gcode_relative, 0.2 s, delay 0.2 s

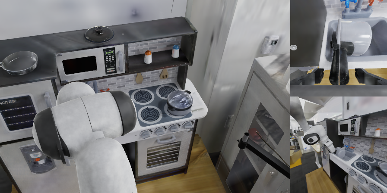R 586 -43 38, 41 -2 -91, -19 -98 -6, 63. Camera -194 58 991, 65 -32 -69, -42 -91 2

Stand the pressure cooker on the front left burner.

G91 G1 X-0.3 Y0.0 Z0.2 A0.0 B0.0 C0.0 S64.5
